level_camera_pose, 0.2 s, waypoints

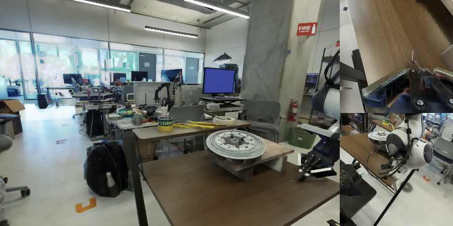R 488 343 544, -64 76 -8, -13 0 99, 2. Camera 358, 0 20 98, 100 -2 0
R622586386436576492487500599002

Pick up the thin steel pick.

R622585385436577492487500599000
